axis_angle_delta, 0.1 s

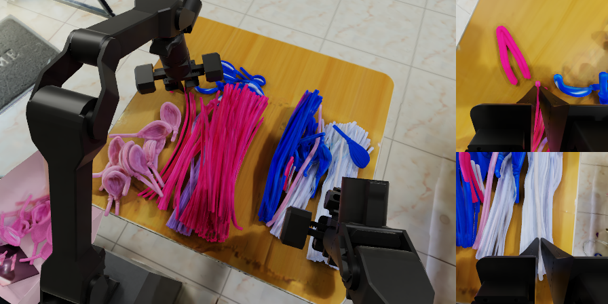R 263 -145 46, 38 3 -92, 11 -99 1, 1. L 459 257 18, 10 2 -99, 55 -83 4, 1. Camera 89 -14 626, 39 17 -91, 39 -92 0

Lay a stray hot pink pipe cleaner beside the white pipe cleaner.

right position: -2.4 -0.2 0.0; rotation: -0.27 0.94 -0.22 0.8; gripper: 0.0
left position: 2.1 1.6 1.0; rotation: 0.26 -0.75 0.61 9.6; gripper: 0.0
